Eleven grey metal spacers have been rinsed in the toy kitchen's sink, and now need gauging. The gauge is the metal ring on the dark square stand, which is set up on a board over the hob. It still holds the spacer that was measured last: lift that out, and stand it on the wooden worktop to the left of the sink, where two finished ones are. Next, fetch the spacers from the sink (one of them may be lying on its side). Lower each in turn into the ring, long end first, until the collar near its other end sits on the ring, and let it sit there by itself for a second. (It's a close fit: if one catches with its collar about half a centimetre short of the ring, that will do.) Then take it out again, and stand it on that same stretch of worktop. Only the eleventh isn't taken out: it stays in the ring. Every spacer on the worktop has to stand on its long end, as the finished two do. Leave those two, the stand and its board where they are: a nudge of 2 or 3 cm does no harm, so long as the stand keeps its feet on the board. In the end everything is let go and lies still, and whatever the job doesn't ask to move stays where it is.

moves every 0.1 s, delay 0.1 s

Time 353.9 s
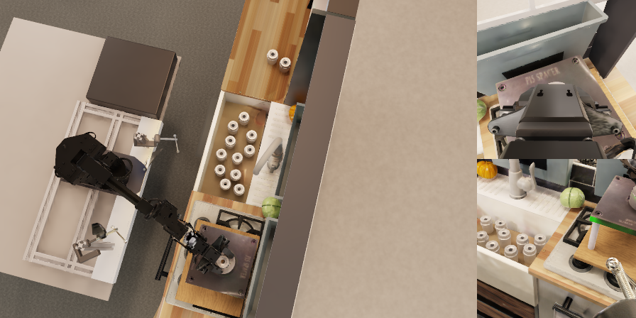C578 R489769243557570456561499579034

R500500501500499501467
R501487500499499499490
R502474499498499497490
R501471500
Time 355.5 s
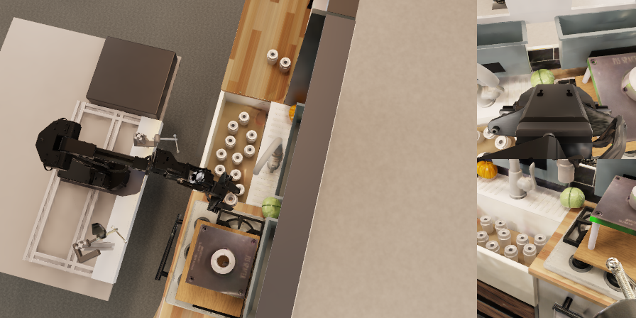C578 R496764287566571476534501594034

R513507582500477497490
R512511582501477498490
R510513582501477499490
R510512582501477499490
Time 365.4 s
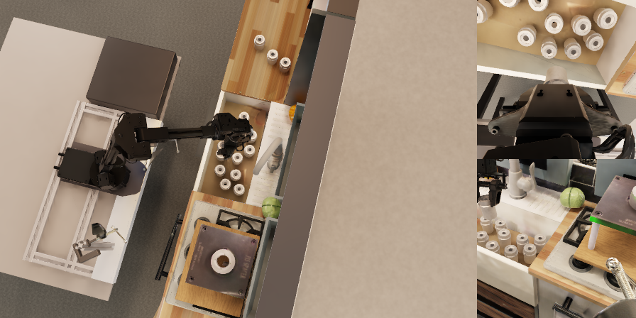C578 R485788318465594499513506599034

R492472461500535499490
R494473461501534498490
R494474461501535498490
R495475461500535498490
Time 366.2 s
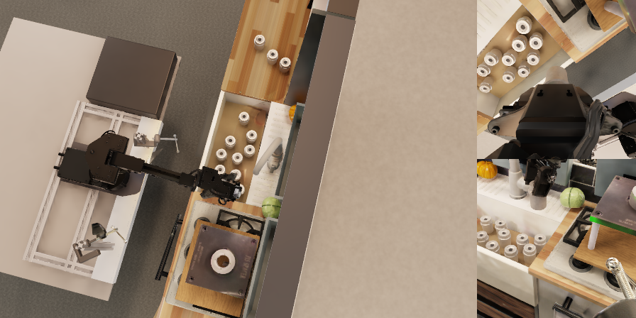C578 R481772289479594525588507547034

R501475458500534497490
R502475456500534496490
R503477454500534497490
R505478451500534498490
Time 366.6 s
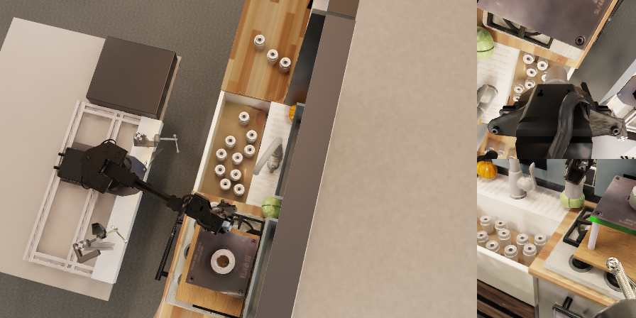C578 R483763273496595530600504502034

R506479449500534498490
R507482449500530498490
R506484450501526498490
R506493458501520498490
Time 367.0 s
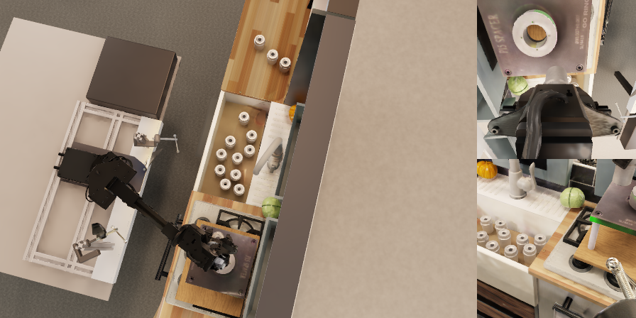C578 R486756254509596528592503460034

R505501464500516498490
R502508478500509499490
R499510489500504500490
R499504497
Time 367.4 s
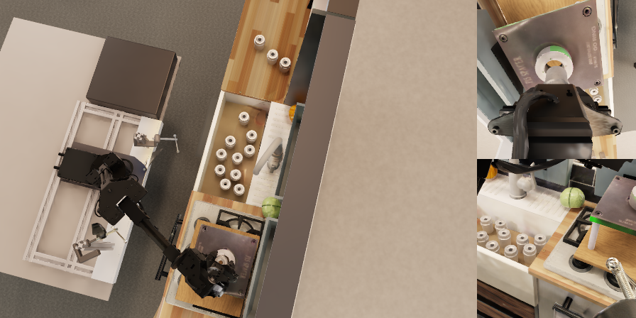C578 R488758244514596525585501448034

hold
hold
hold
hold
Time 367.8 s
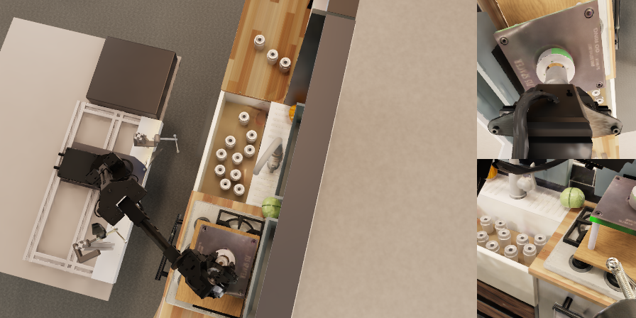C578 R488759244514596525585501447034

R502501504501501498490
R505504507502501497490
R503506507503500498490
R502505505
R502505504
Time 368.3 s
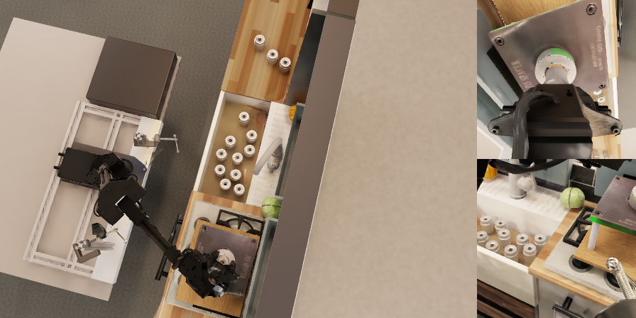C578 R488763245515595528584502446034

R501506504501499499490
R500507504
R500508504501499500490
R500510504
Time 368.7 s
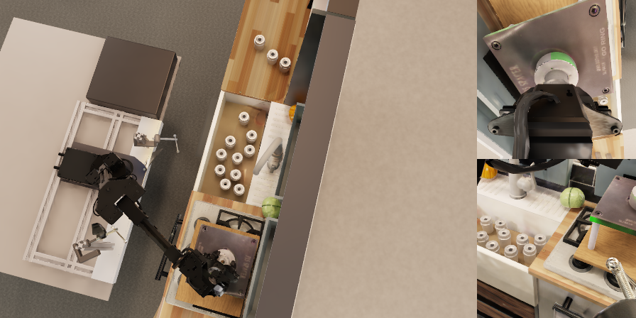C578 R488766245516595527584502445034

R500511504
R499511505
R500510505
R500508504
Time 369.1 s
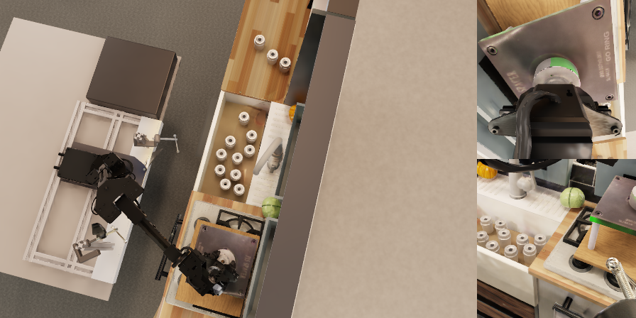C578 R488770245518595526583500445034

R500504504
R500504504502498502490
R500504504502499502490
R500503504
R500502504
R500502503
R500502503
R500501503
hold
R500501501501499500517
R499501501501500500517
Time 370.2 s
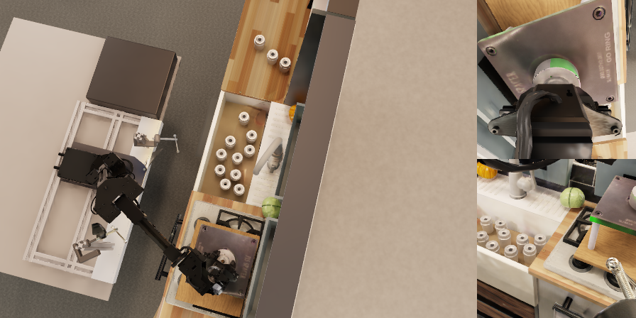C578 R488770245518595526583500445034

R499501501500500501515
R502500498
R502500498
R501500498
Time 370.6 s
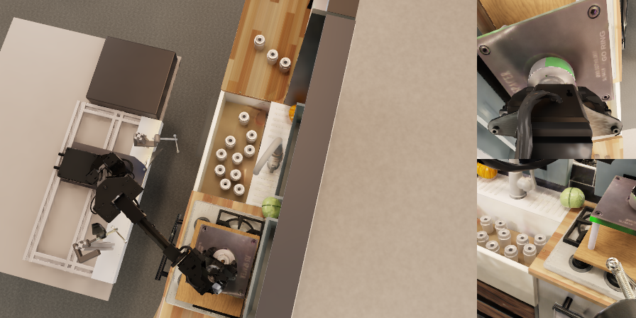C578 R487770246516594528584502446049

R501500498
R501489497495496498500
R502479496490491497500
R501479497483483496500
R501483500480476496500
R503485503478473495500
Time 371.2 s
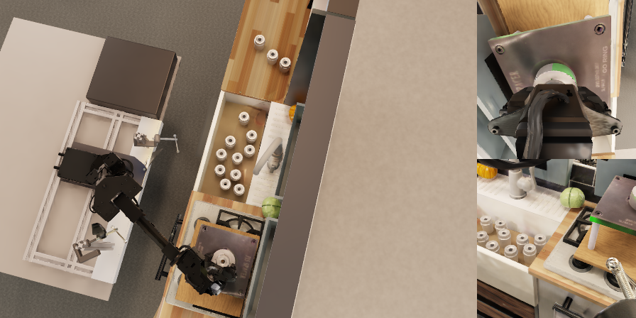C578 R487766242515598514593491464049

R503489505478473495500
R503491505479473496500
R502491505479473496500
R503493505478473496500
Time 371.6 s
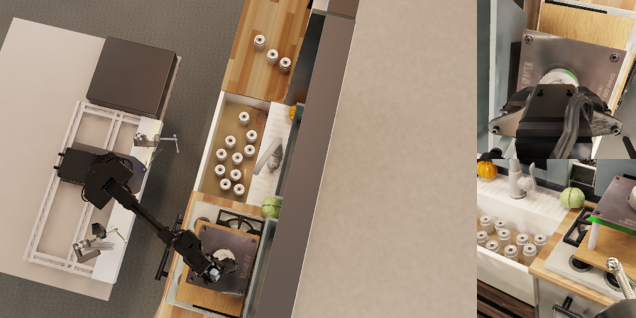C578 R487765242519598493598481499049

R502493505478473496500
R503492505479473495500
R502492504479473495500
R501495503479474495500
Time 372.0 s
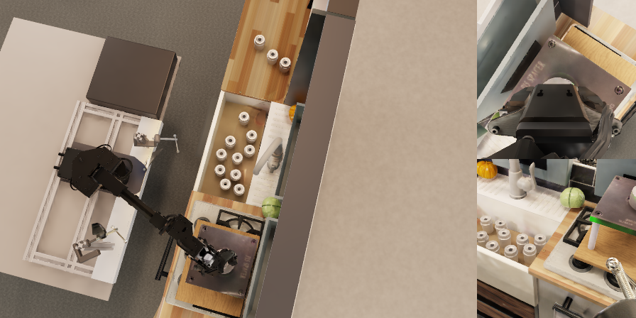C578 R488764241532590472587483546049

R500498503479475495500
R500501503481478496500
R500504502483480496500
R499509502490487498500
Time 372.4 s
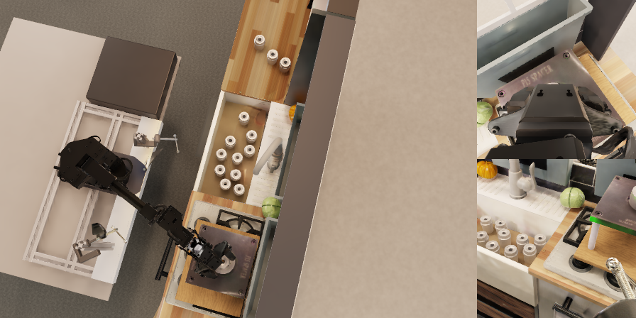C578 R489766241548579462565497576049

R498513501496495499500
R499506500
hold
hold
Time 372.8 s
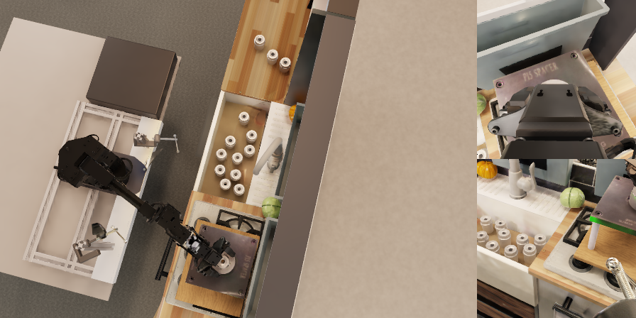C578 R489769242551577461561499579049

hold
hold
R500499500500500500460
R500500500500500500460
R500500500500500500464
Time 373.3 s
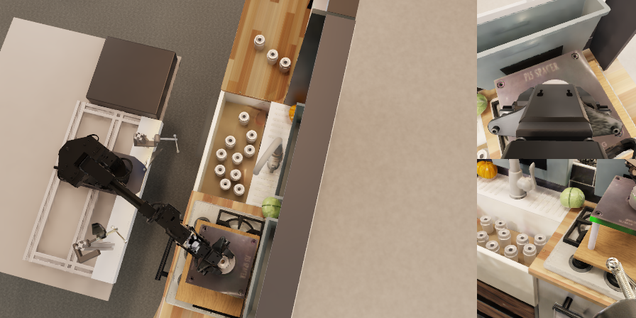C578 R489769243552577462561498579035

R499500499500500501467
R499500499500500501467
R499500499499500500467
R500487499498500499490
R501475498498500498490
R501471499
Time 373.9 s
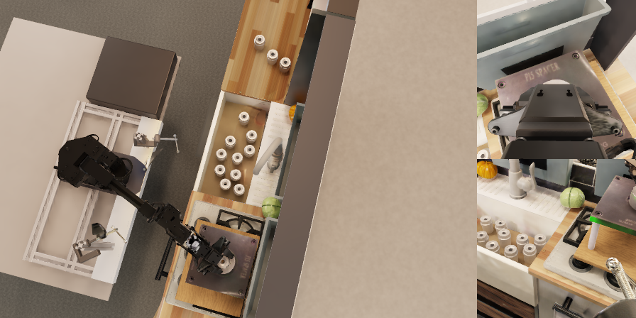C578 R489768243551577462561498579034

R501468499498501498490
R501465503497500497490
R502465507497498497490
R504470528497495497490
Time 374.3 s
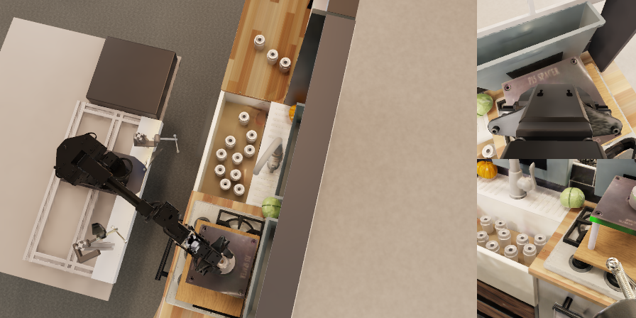C578 R488762243550578462561499579034

R507477547498493496490
R510490567499489497490
R512499578499486497490
R512504580499484497490
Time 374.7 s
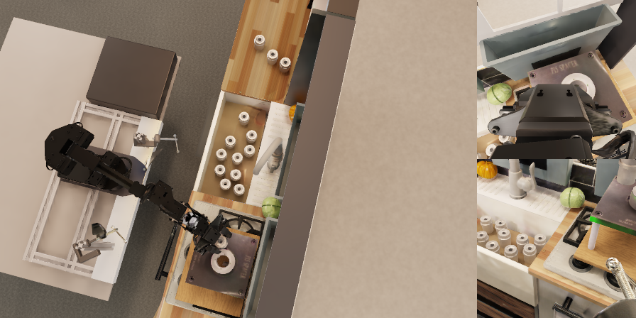C578 R489759262552578466555500583034

R512505580499483496490
R511506580499482496490
R510507581500481497490
R509508581500480498490
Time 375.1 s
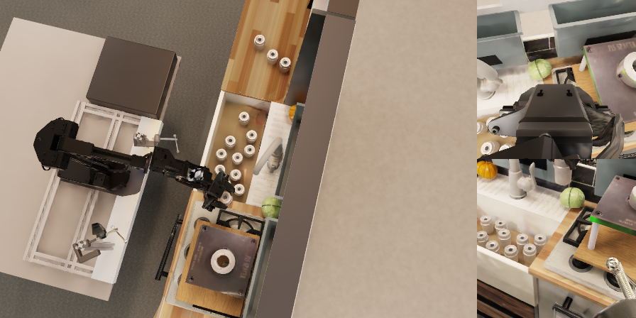C578 R492764288558578475539500592034

R509508581500479497490
R508510581500479498490
R506513582501479499490
R506512582501479499490
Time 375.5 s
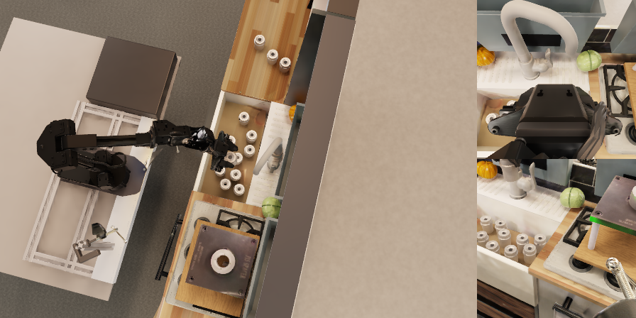C578 R494768312563577487520500598034

R506511582501479498490
R506509582501480497490
R504511583501480498490
R503511583501480499490
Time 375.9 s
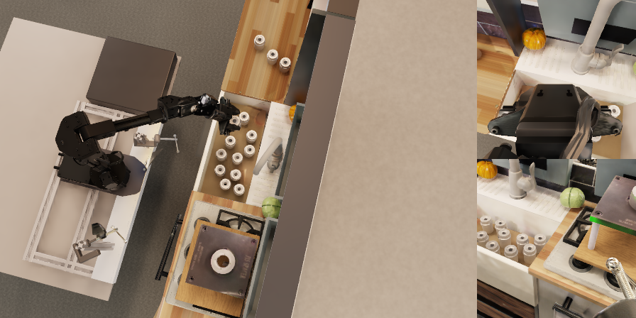C578 R498775342564577503494501600034

R502512582501481499490
R501512581502482499490
R501512582502482499490
R500511580502483499490
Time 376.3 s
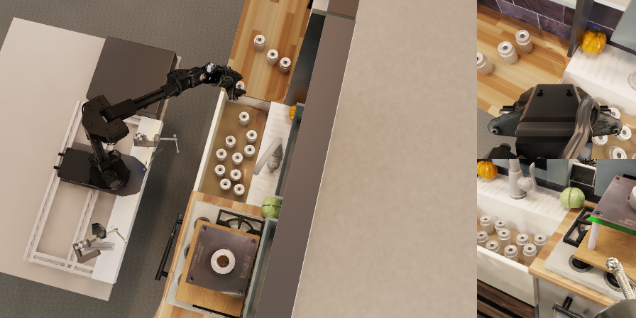C578 R501781369562577517473501596034

R499512579501484500490
R498512572501487500490
R497512567502488499490
R496514560502490499490
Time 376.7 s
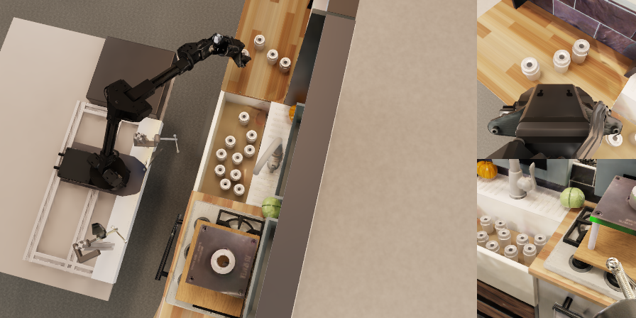C578 R504787394558577527457501590034

R496515556502492499490
R495517543502493499490
R495520533502494499490
R494519519500496500490
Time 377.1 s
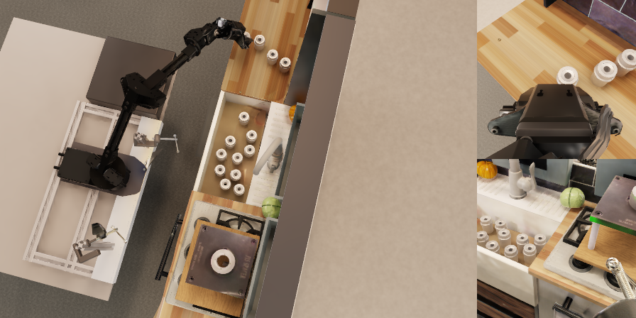C578 R505796408556577531451501587034

R494515511
R494504509
R494497509
R494496508
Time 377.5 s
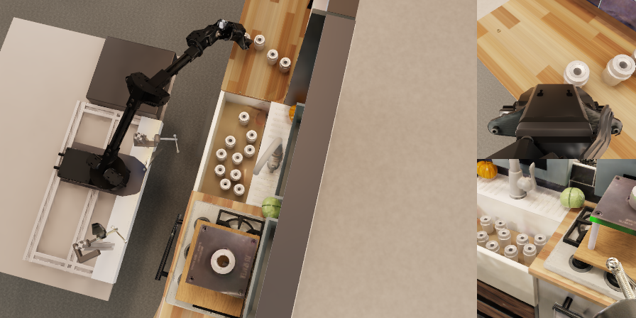C578 R505800409556577531450501587034

R494497508
R494497508
R494497508
R495498506
R496498505
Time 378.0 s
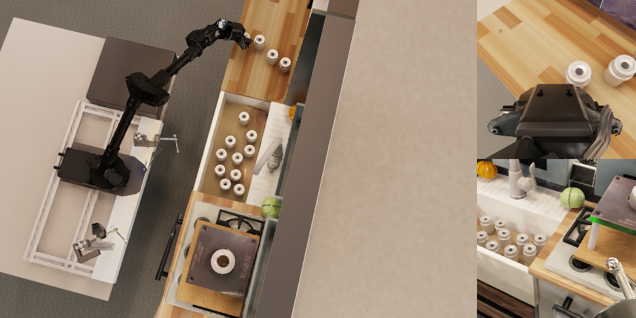C578 R504800410556577532449501586034

R497498503
R499498502
hold
hold
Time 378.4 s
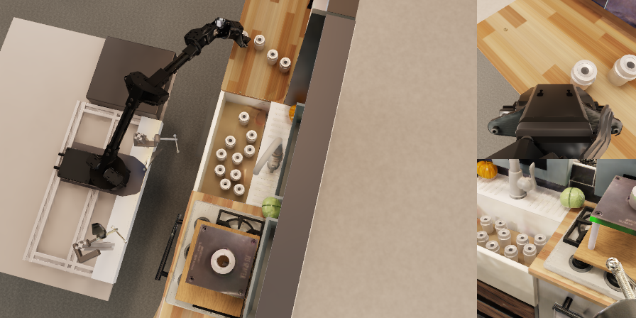C578 R503800411555577533448501586034

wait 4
R500499500500501500515
R500500500500501500515
R501499500500500500513
R500503498
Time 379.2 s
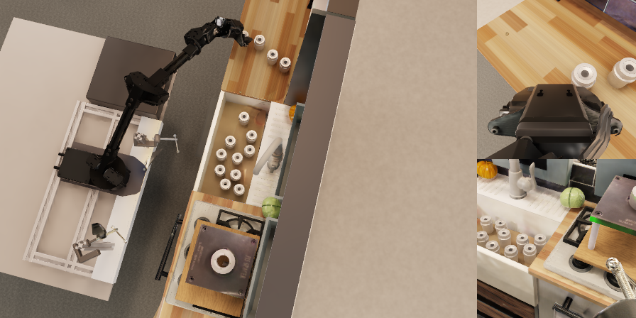C578 R504798412556576533449500586046

R499503499
R499503499
R499503499
R500492498
R500483496499500501500
R502477486499503500500
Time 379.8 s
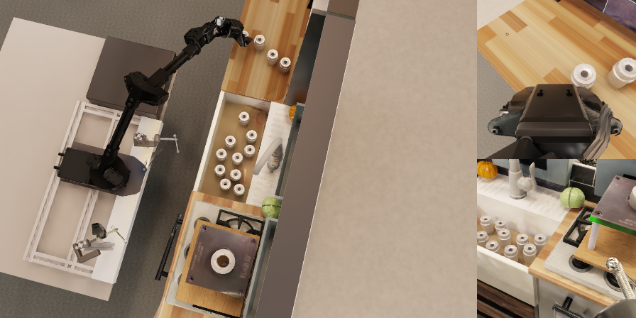C578 R503797411556576533449500586047

R505478476500505499500
R506490464500507500500
R507502456500509500500
R509511444499512500500
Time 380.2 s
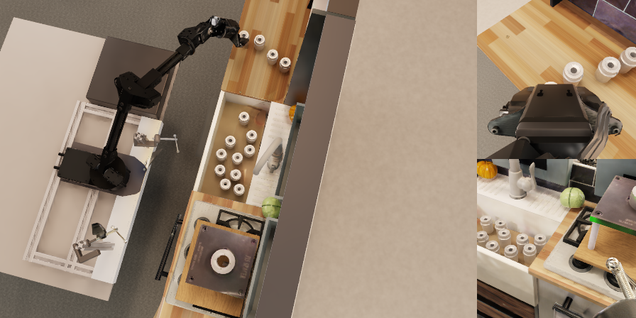C578 R500792405557576531451501587047

R512513437499515500500
R512515429499517500500
R511517426499518500500
R510520423498518500500
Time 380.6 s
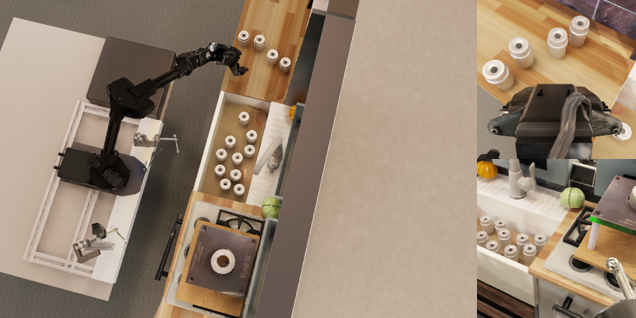C578 R502799381562576518471502596047

R509520423499517500500
R507526434499514501500
R506532444498511502500
R504533466499507502500
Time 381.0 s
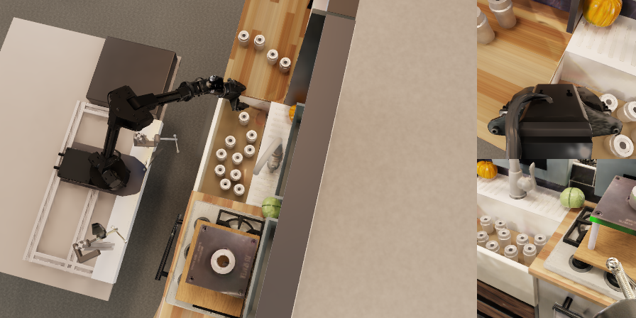C578 R504806359567574507487503599047

R502534483499504502500
R501529491499502502500
R500525492499502503500
R501514493
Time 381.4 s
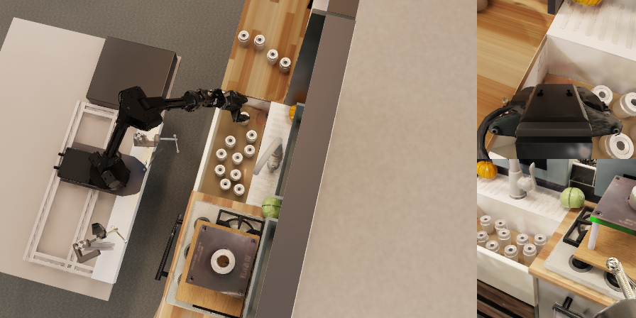C578 R504816356566575504490503599047

R501508493
R502504494
R502503494
R502503493
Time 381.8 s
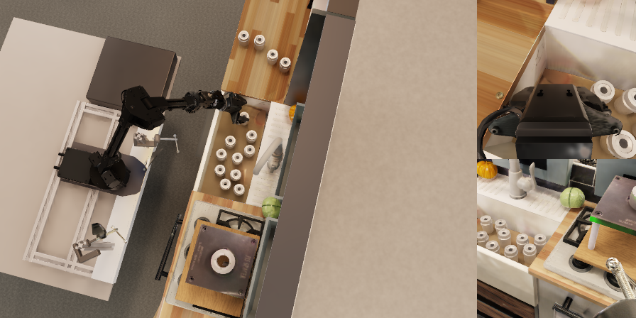C578 R504818356565576504490503599047

R502503494
R502503494
R502502495
R502500497
R500501498
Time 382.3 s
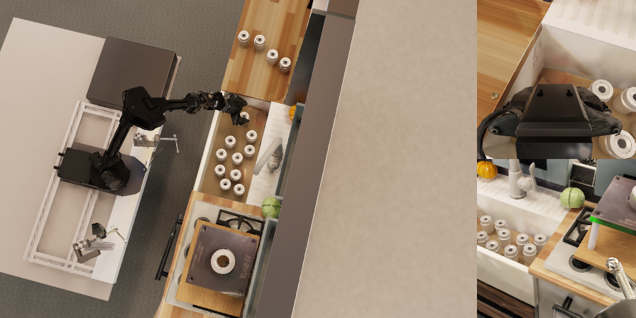C578 R504818354565576503491504599047

hold
hold
R502505497
R504511493500501499500
R503515494
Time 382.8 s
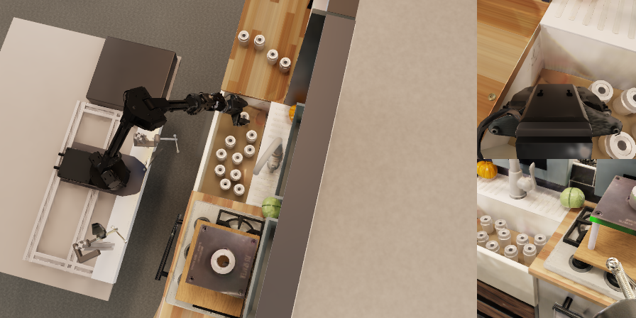C578 R504819354565576504491503600047

R501515497498501500500
R500508499
hold
R501498501
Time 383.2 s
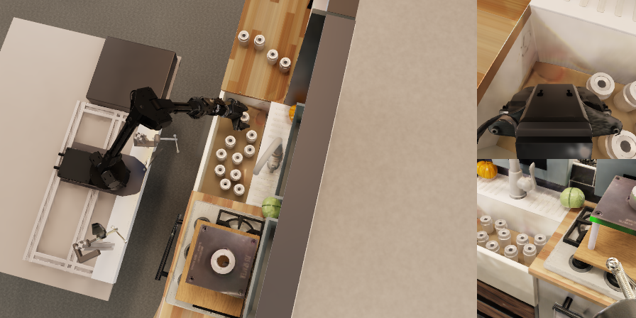C578 R504824352564577502491504600047

R501498501
R501498501
R501499502
hold
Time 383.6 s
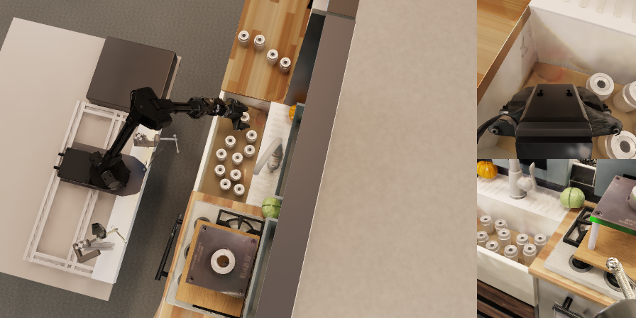C578 R505824352565576502492504600047

hold
hold
hold
R500500500500500500460
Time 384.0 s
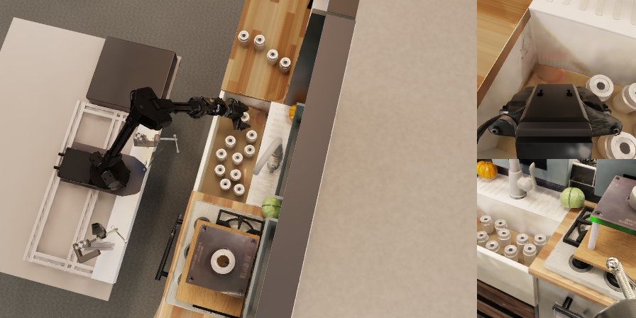C578 R505824352565576502492504600047

R500499500500500500460
R499500500500500500466
R500500500500500500467
R500500500500499500467
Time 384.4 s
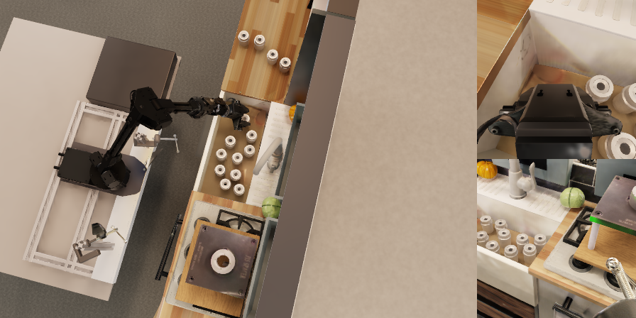C578 R505824352565576502492504600034

hold
R501487500501500500490
R502472501
R502456489502503499490
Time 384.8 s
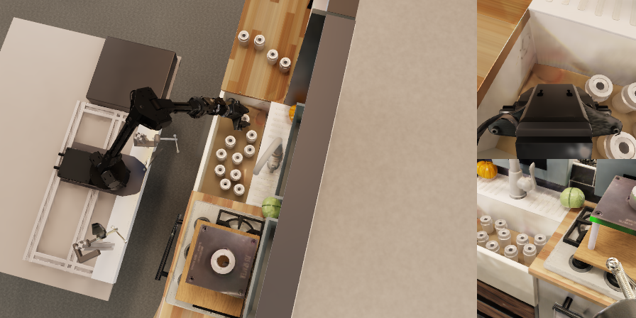C578 R504823352564577501492505600034

R502441478502506496490
R501438462502509496490
R499440449502511497490
R497445440502513497490
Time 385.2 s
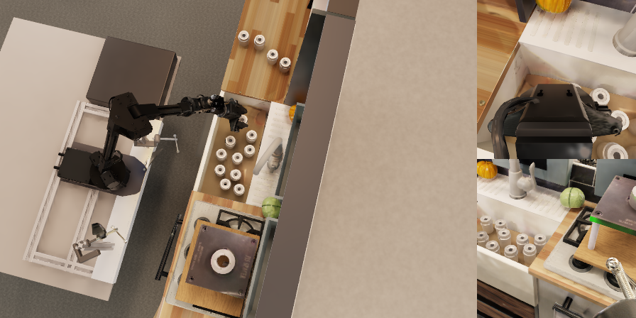C578 R502806344563577498498505600034

R497446437502514496490
R496449435502515497490
R495450435502515497490
R494452434502516496490
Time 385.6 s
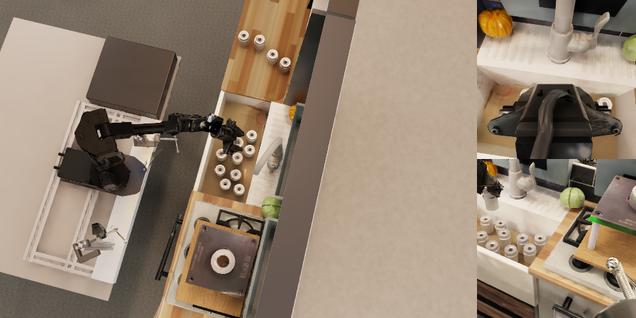C578 R499789321561578488514504599034

R493454433501516496490
R492456431501516496490
R493457430501517496490
R494456428501517495490
